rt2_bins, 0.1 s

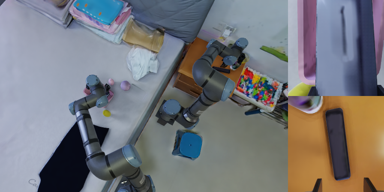R -209 -906 104, 0 0 -100, -16 99 0, 58. L 479 -179 167, -4 1 -100, -11 -99 0, 78. Camera 46 -6 1445, 13 -24 -96, -88 -48 0

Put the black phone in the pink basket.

0 128 128 128 128 128 128 87 131 128 124 128 128 128 145
